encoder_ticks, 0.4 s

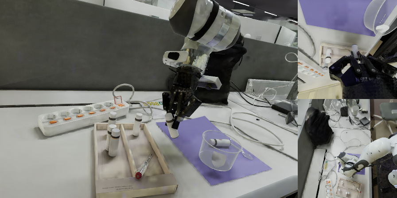R joints -24 25 17 -127 14 131 -117, 458 6 99, -28 31 -91, -95 -18 24, 23. Camera 78 330 350, 80 -48 -36, -45 -88 18
1778,2333,2245,600,2206,3541,714,23

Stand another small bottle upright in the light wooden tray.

1664,2388,2351,608,2388,3496,443,0
